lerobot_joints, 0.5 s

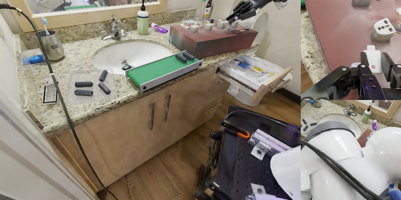R joints -75 28 -1 -96 49 107 49, 573 315 151, -29 67 -69, 88 47 9, 23. Camera -309 314 354, 65 30 -70, 45 -89 4
{"j1.pos": -75.4, "j2.pos": 28.0, "j3.pos": -1.3, "j4.pos": -96.2, "j5.pos": 48.6, "j6.pos": 106.6, "j7.pos": 49.1, "grip.pos": 26}

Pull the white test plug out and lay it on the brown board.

{"j1.pos": -76.1, "j2.pos": 29.4, "j3.pos": -1.5, "j4.pos": -98.7, "j5.pos": 52.2, "j6.pos": 107.2, "j7.pos": 52.4, "grip.pos": 0}
